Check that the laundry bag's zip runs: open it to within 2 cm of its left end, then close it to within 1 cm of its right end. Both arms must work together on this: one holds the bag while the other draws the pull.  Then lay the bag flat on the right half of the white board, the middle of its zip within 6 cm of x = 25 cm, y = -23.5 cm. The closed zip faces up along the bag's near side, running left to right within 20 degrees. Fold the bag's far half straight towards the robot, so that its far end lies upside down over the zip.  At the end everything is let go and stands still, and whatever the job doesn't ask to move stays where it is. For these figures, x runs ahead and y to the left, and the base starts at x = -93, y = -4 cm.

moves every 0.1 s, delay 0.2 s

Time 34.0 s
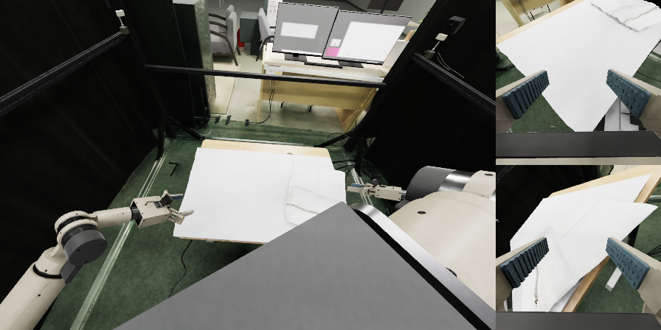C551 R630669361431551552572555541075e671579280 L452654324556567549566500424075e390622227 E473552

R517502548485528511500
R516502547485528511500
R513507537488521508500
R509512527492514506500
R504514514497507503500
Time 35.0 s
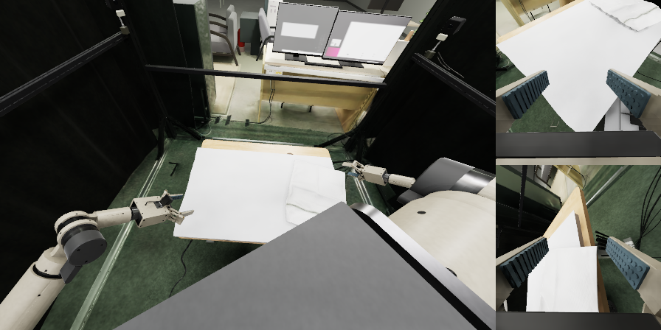C551 R641677390455557569564574481075e668588289 L452654324556567549566500424075e390622227 E473552

hold
R498507499
R496513498
R492518498499499500500
R488521499
R485512502
R483502504
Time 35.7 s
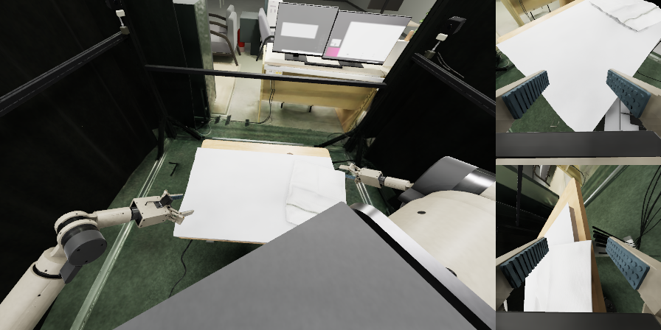C551 R638684389454558568564574480075e666591289 L452654324556567549566500424075e390622227 E473552

R486496503503497498500
R489493500505493496500
R492488496509485492500
R493483494514479487500
R494484491517476485500
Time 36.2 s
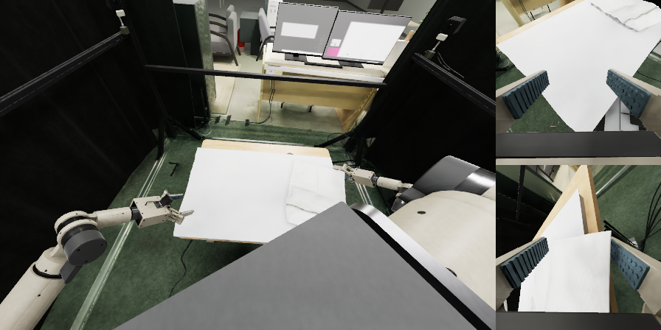C551 R630681389449555566571571496075e665593289 L452654324556567549566500424075e390622227 E473552

R495484488518474485500
R496486485518474485500
R496487483518474484500
R497488482518474484500
R498488480518474485500
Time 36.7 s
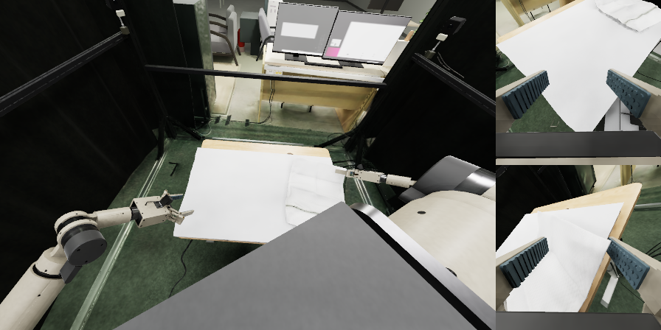C551 R627673382434551555575539553075e666590290 L452654324556567549566500424075e390622227 E473552

R498490478518474485500
R499492477518474484500
R500494479516477486500
R500496480514479488500
R500498486510486491500
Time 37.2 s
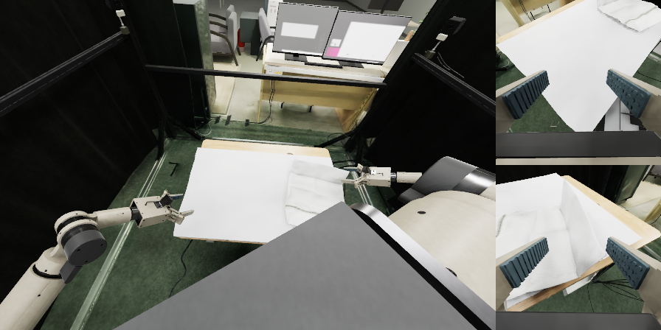C551 R626668370426555538544496590075e668584291 L452654324556567549566500425075e390622227 E473552

R500499492506492495500
R500499496503496498500
hold
hold
hold
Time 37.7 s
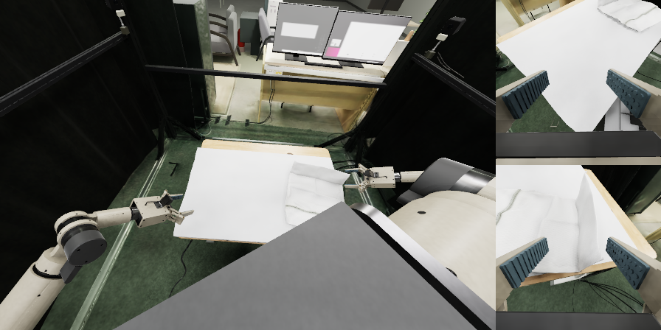C551 R626667366426558533529483594075e670581291 L452654324556567549566500425075e390622227 E473552

R501501501500499500460
R501501502500497500460
R500500503500497500460
R500500503500497500460
R500501501500498500467
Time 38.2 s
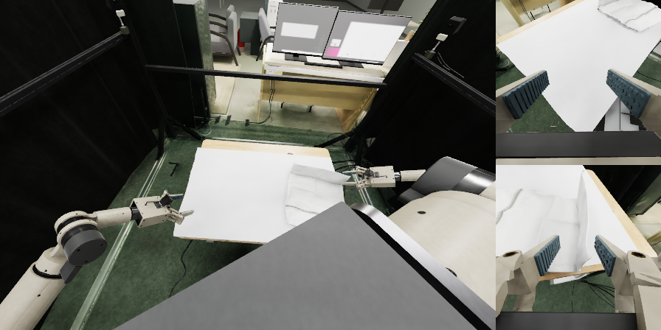C551 R626667367425558531526482595033e669582293 L452654324556567549566500425075e390622227 E473552

R500500501500500500479
R500500500500500500489
R500500500500500500489
R500500500500500500489
hold
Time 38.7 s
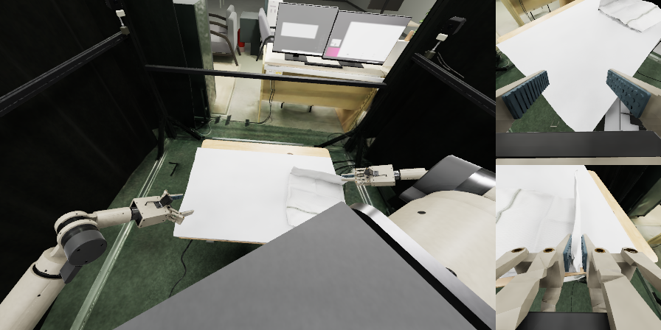C551 R626667367424558530524482595012e669581293 L452654324556567549566500425075e390622227 E473552

R499495499501499499490
R497490498502499499490
R493480491507498498490
R490471486511497497490
R490473476513497497490
R489476470515498497490e507487446
R489482465515498497490e499507433
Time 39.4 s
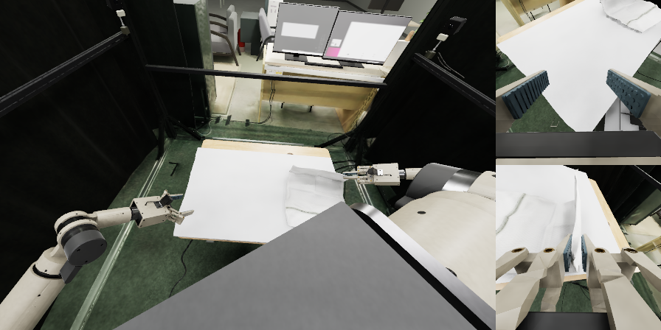C551 R621655361425555536518465592012e672573282 L452654324556567549566500425075e390622227 E473552

R491486464515498498490
R490494462510498499490
R490500462507499499490
R491510463503499500490e480521459
R493518465499499500490
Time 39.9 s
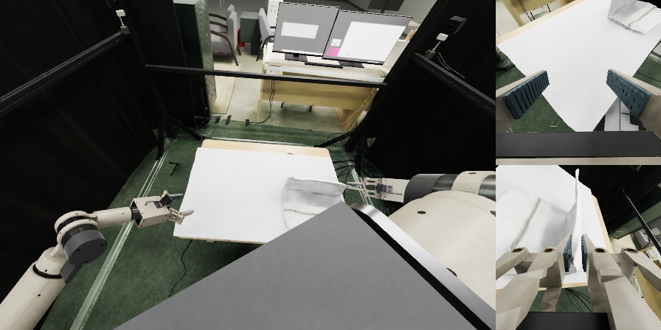C551 R615650341425549544512444582012e669576254 L452654324556567549566500425075e390622227 E473552

R495525471496500500490
R496528477495500501490
R498521486496500501490
R499514494497500501490
R499507498e493513497
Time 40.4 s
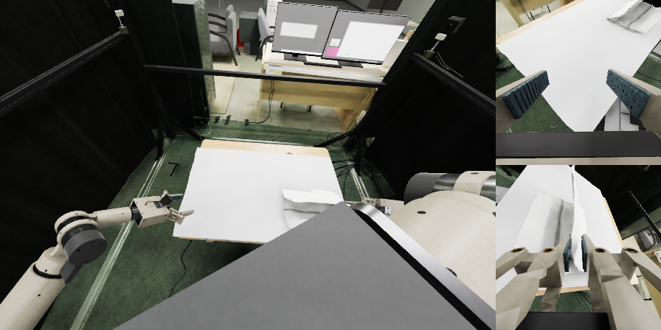C551 R613662327424551541512449585012e662584243 L452654324556567549566500425075e390622227 E473552

Re493510496
hold
hold
hold
hold
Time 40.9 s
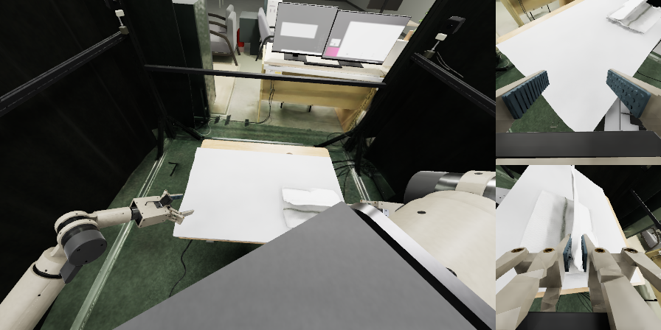C551 R612663327424551540512450586012e660588242 L452654324556567549566500425075e390622227 E473552

hold
hold
R500502500500500500540
R500504500500500500540
R500506499500500500540
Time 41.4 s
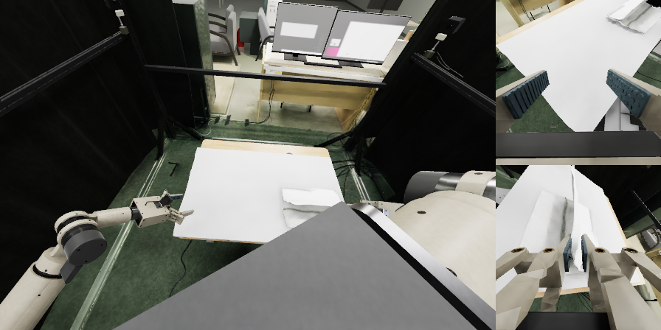C551 R612664327424551540512450586017e660589242 L452654324556567549566500425075e390622227 E473552

R500507498500500500539e489517495
R499510497500500499524e485521494
R499512499501500500513
R499512497
R500512496
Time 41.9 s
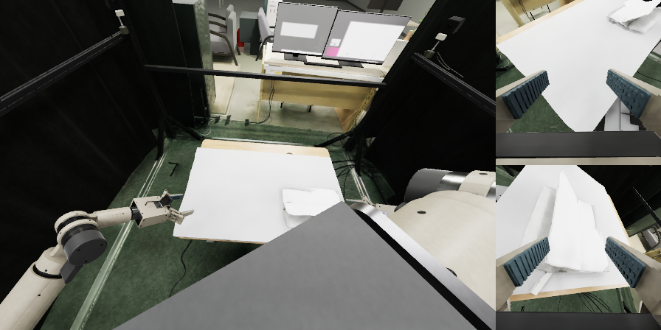C551 R612668325424551540512450586075e656595241 L452654324556567549566500425075e390622227 E473552

R502510492e487514494
R504508488e484514491
R509501486
R514494482
R524482484
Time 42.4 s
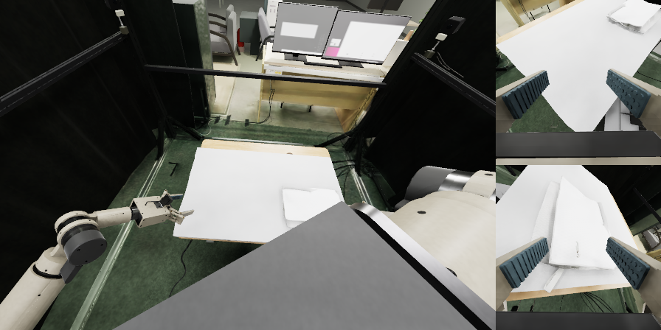C551 R614672320423551540512450586075e652599239 L452654324556567549566500425075e390622227 E473552

R532472488e504488493
R533470490e504490495
R533471493
R523480495
R513488497
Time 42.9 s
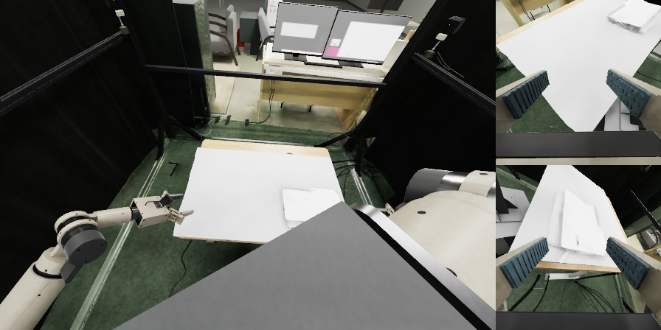C551 R630659313423550540512450586075e654594236 L452654324556567549566500425075e390622227 E473552

R506495498e496506499
R502499500e494509499
hold
hold
hold
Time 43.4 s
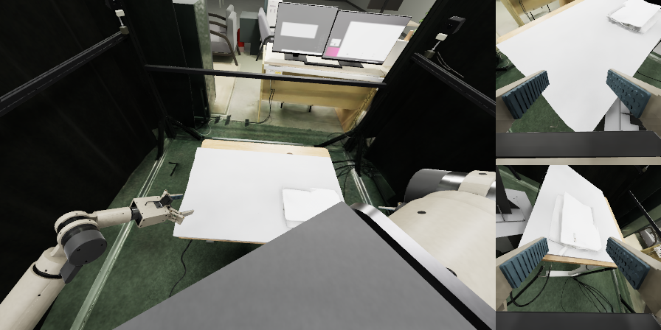C551 R633656312424551540512450586075e655592236 L452654324556567549566500425075e390622227 E473552

hold
hold
hold
hold
hold
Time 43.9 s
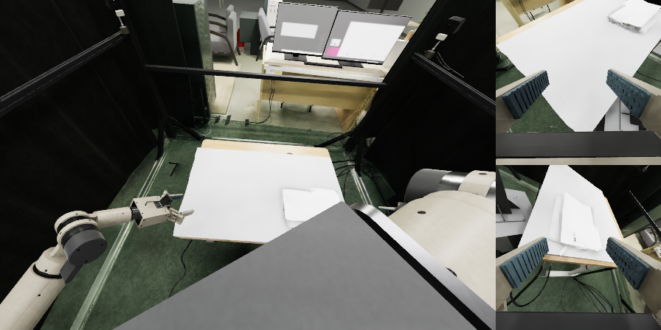C551 R633656312424551540512450586075e655592236 L452654324556567549566500425075e390622227 E473552

hold
hold
hold
hold
hold
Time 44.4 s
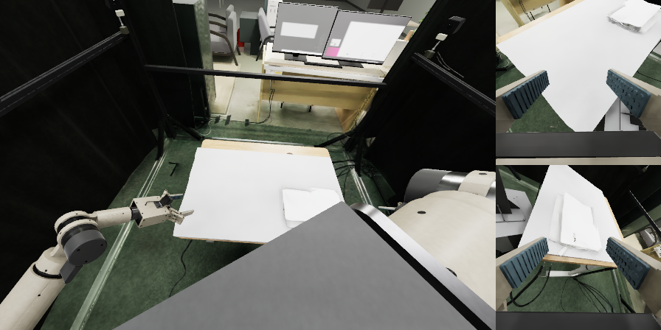C551 R633656312424551540512450586075e655592236 L452654324556567549566500425075e390622227 E473552

done
